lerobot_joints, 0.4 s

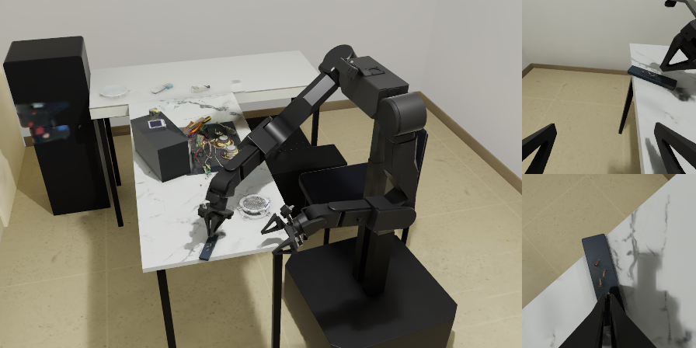R joints -56 -9 52 -36 -35 5 56, 610 101 48, 36 30 -88, 66 -75 2, 6. L joints -3 -4 2 104 6 -1 -32, 449 233 75, 94 0 -35, 1 -100 2, 99. Camera 905 1429 1213, -28 -78 -56, -94 34 0
{"right_j1.pos": -55.8, "right_j2.pos": -9.0, "right_j3.pos": 51.9, "right_j4.pos": -35.8, "right_j5.pos": -35.4, "right_j6.pos": 5.1, "right_j7.pos": 55.7, "right_grip.pos": 6, "left_j1.pos": -3.2, "left_j2.pos": -4.2, "left_j3.pos": 1.8, "left_j4.pos": 104.0, "left_j5.pos": 6.0, "left_j6.pos": -0.6, "left_j7.pos": -31.5, "left_grip.pos": 99}

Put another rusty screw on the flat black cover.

{"right_j1.pos": -55.8, "right_j2.pos": -9.7, "right_j3.pos": 51.6, "right_j4.pos": -32.2, "right_j5.pos": -35.6, "right_j6.pos": 5.6, "right_j7.pos": 53.1, "right_grip.pos": 0, "left_j1.pos": -3.3, "left_j2.pos": -4.4, "left_j3.pos": 2.0, "left_j4.pos": 104.0, "left_j5.pos": 6.3, "left_j6.pos": -0.8, "left_j7.pos": -31.3, "left_grip.pos": 99}
